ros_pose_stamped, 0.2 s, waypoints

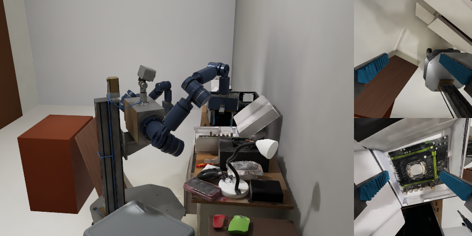R 425 -345 154, 0 0 -100, -76 66 0, 92. L 401 428 -107, 1 0 -100, 0 -100 0, 92. Base. Camera -482 -1837 817, 37 87 -34, 92 -39 0
right_pose: {position: {x: 0.4254, y: -0.3454, z: 0.1542}, orientation: {x: 0.415, y: -0.910, z: 0.002, w: 0.000}}
right_gripper: {position: 0.0917}
left_pose: {position: {x: 0.4013, y: 0.4278, z: -0.1071}, orientation: {x: -1.000, y: 0.002, z: -0.006, w: 0.002}}
left_gripper: {position: 0.0916}
base: {forward: 0.0000, left: 0.0000, turn_left: 0.000}

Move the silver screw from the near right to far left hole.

right_pose: {position: {x: 0.4253, y: -0.3452, z: 0.1543}, orientation: {x: 0.415, y: -0.910, z: 0.003, w: 0.000}}
right_gripper: {position: 0.0857}
left_pose: {position: {x: 0.4013, y: 0.4280, z: -0.1071}, orientation: {x: -1.000, y: 0.002, z: -0.006, w: 0.002}}
